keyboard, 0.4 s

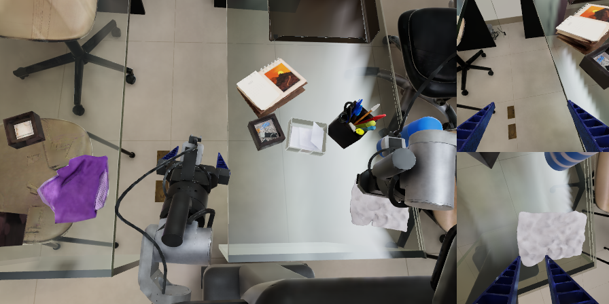R 413 742 98, 20 98 7, 96 -19 -19, 35. L -28 756 195, 10 59 80, 99 1 -14, 103. Camera 841, 6 97 25, 100 -6 0

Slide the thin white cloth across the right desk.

R> a11 f28 s6 e1 l1 x5
